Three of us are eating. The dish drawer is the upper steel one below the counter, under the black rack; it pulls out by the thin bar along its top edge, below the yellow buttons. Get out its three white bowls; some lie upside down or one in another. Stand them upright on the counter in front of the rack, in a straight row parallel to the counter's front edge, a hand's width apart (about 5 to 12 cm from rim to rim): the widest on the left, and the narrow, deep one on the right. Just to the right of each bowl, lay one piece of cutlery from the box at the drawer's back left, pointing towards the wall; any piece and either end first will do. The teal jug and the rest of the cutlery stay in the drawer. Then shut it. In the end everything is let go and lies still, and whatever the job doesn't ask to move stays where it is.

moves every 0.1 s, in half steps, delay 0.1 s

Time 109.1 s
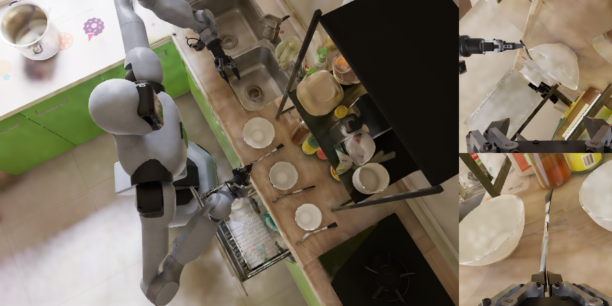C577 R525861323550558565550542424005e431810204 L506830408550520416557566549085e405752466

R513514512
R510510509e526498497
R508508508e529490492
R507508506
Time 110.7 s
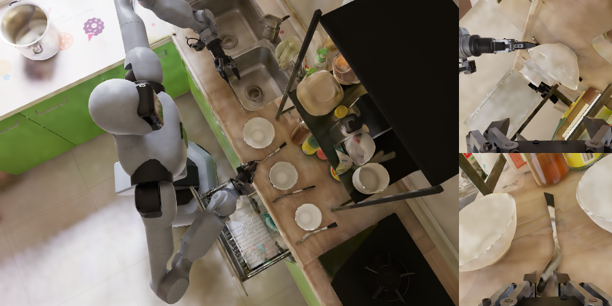C577 R529866326550558565550542424023e438812205 L506830408550520416557566549085e405752466

hold
hold
hold
R479476471496500499500
R458452443494500500500
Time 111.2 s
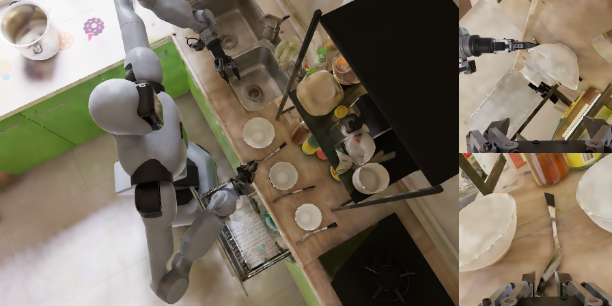C577 R528864323550558564550541424023e438806202 L506830408550520416557566549085e405752466

R464468434492498500500
R479494434490498499500
R485508427487500501500
R489504451491500502500
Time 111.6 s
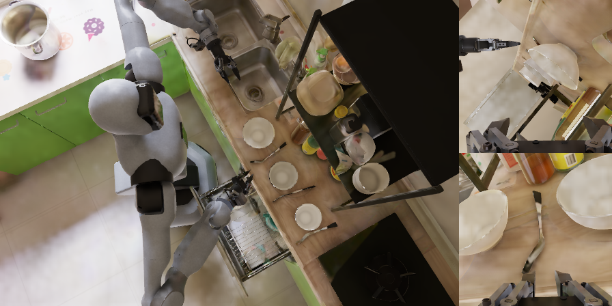C577 R523860311550562561550537422023e438786194 L506830408550520416557566549085e405752466

R483510456491498502500
R476514444489500501500
R471520434487500503500
R476516458491498502500
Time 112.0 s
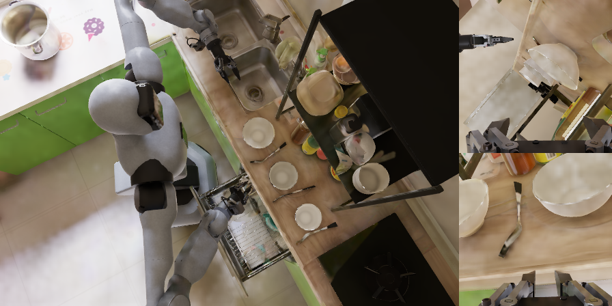C577 R521861299551565556550531419023e446763192 L506830408550520416557566549085e405752466

R469524462491498502500
R462530452491500502500
R454536443489500503500
R465526461493498504500
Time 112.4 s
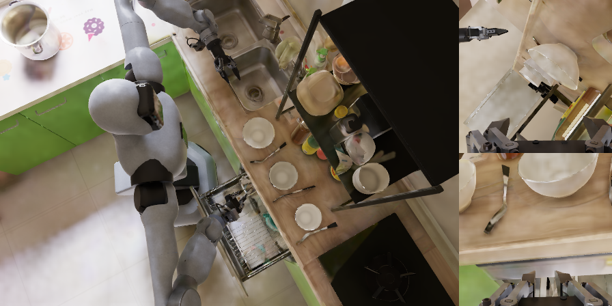C577 R514866289551569552550525417023e456746195 L506830408550520416557566549085e405752466

R464528465493500504500
R460532458491500502500
R449540452489500503500
R466528466493500502500
